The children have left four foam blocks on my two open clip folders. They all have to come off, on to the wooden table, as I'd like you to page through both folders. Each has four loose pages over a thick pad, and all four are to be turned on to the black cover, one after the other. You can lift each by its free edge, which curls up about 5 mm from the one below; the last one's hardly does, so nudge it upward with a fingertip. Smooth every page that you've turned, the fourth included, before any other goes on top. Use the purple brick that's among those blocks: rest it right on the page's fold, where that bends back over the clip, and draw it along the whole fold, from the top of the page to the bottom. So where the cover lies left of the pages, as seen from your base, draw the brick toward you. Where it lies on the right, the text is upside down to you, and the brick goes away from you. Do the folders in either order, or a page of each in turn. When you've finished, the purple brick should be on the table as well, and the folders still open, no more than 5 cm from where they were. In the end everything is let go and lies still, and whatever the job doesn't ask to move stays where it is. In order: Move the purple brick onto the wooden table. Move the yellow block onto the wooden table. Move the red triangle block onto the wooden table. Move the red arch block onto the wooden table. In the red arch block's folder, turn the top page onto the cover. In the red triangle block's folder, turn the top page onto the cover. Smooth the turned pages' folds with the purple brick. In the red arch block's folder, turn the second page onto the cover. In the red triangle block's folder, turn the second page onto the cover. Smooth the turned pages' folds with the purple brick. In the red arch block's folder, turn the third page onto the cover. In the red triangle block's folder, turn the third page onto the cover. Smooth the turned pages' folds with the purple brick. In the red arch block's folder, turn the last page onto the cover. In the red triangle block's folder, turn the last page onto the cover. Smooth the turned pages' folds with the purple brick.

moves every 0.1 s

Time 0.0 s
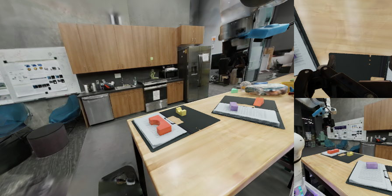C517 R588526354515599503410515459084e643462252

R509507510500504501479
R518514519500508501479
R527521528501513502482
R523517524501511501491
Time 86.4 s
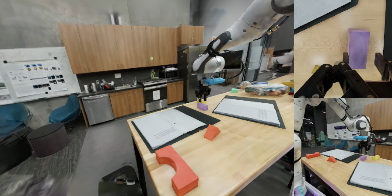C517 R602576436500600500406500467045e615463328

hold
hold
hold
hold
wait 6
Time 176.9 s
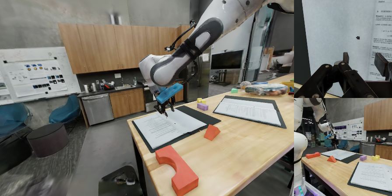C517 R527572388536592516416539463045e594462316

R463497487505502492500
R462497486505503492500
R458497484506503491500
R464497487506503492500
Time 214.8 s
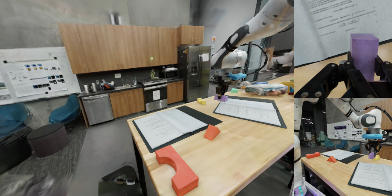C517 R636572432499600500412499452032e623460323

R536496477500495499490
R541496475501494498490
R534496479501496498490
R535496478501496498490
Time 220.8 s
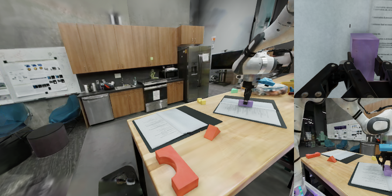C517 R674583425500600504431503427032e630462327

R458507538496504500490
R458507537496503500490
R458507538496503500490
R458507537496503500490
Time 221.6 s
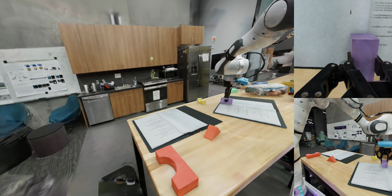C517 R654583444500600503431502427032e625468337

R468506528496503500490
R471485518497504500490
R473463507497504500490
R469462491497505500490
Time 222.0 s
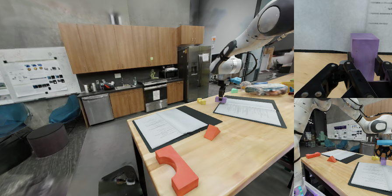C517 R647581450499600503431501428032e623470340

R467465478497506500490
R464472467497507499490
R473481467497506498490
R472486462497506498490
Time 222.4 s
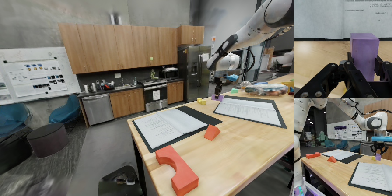C517 R637575445498600502428500430031e621466334

R471489460498506498490
R467491458498506498490
R473491466499505498490
R471490466500506498490
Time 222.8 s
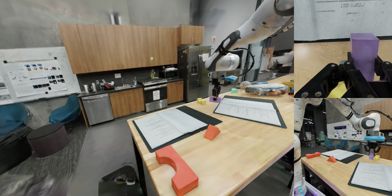C517 R627576437498600500426498432031e620462328

R471490465501506498490
R468491462501507498490
R474490467501506498490
R473490467501505498490
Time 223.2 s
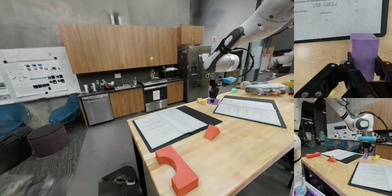C517 R618576429498600500424498435031e620459322

R472490466501506498490
R469491463501506498490
R475491469501505498490
R474491468501505498490
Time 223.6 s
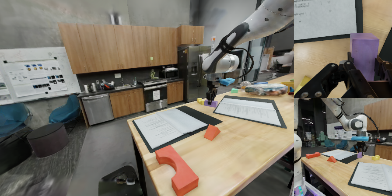C517 R609576421498600500422498438031e620456316

R473491467501506498490
R469491465501507498490
R476491470501506498490
R475491470501506498490
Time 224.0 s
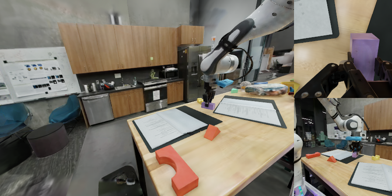C517 R599576413498600499420498440031e620455310

R474492469501506498490
R470492466501506497490
R476492471501505497490
R475492471502505498490
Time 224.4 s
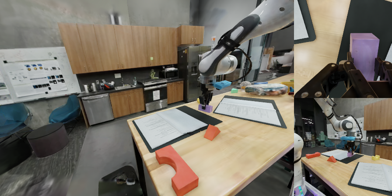C517 R590577405498600499418498443031e620454306

R475492470502506498490
R472492467502507498490
R478492472502506498490
R476492471502506498490
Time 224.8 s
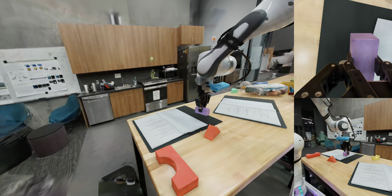C517 R580577397498600499416498446031e620453302

R475492471501506498490
R471492468501506498490
R477492474502505498490
R476493473502506498490
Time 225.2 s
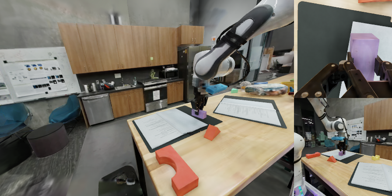C517 R571577389499600499414498449031e620452299

R475493471502506498490
R471493468502507498490
R477493474502506499490
R476493473502506499490
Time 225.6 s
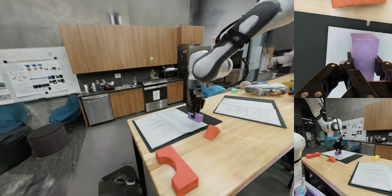C517 R562577381499600499413499451031e620452297

R475493472501506499490
R470493469501507499490
R475493474501506499490
R474493473501506500490
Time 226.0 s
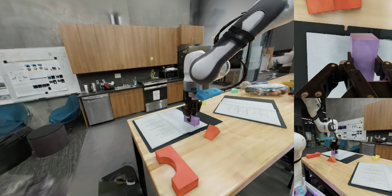C517 R553578374500600500411500454031e619452295

R473493472501507500490
R471493470501507500490
R475493474501506500490
R479499478501506500490
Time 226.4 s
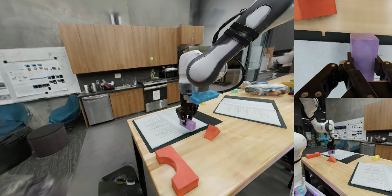C517 R545578366500600500410500457031e617452294

R484504482501506500490
R487507485500505499490
R488508487500505499490
R490506491500504499490
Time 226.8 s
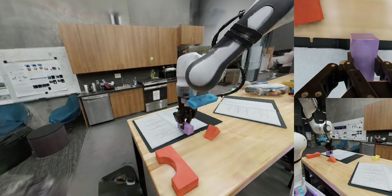C517 R541580362499600500409500458031e616452295

R493506495500504499490
R496506497500504499490
R498506498501504499490
R499506499501503499490
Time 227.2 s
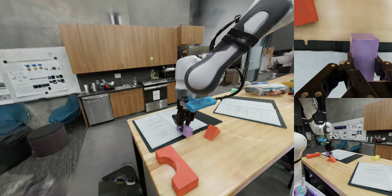C517 R540583361499600500409499459031e614452296

R499507498501503499490
R500506499
R500506499
R500505499
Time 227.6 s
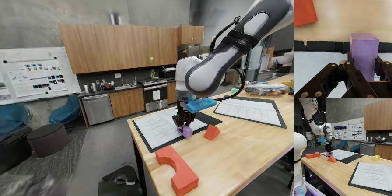C517 R540584361499600500409499460031e614452297

R500505499
R500505499
R500505499
R500505499
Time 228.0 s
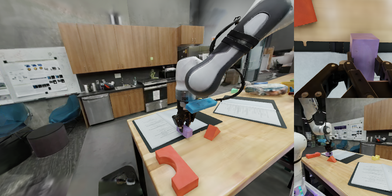C517 R540584361499600500408499460031e614452297

R500504499
R500504499
R500504499
R500504499
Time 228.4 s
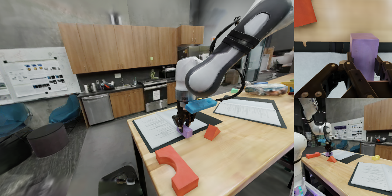C517 R540584361499600501408499461031e614453297

R500504499
R500504499
R500504499
R494504513
R489504526
R483504539
R480505549
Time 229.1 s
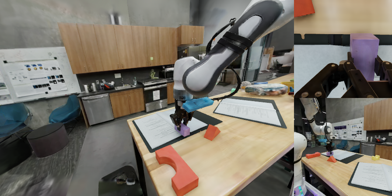C517 R537583366498600502408499461031e612453300

R479506554
R479506557
R480506557498500497490
R481506557498499497490
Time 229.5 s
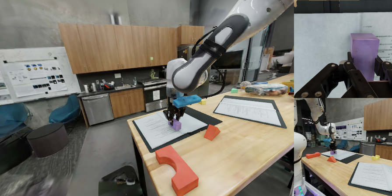C517 R531583379498600502407499463031e606456309

R481506557498498497490
R482506557498498497490
R482506557498498497490
R482505557498498497490
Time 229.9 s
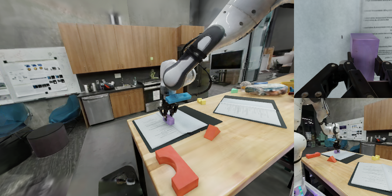C517 R525583392498600502407499464031e600461318

R482505557498497497490
R482506557499497497490
R482505557499497498490
R482505557499498498490
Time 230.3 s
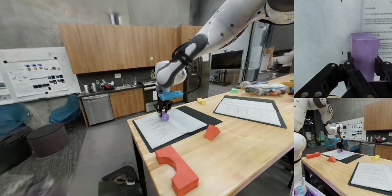C517 R519583406498600502407499463031e595467326

R482505556499498497490
R483505555499498497490
R484505551499497497490
R485505548499497498490
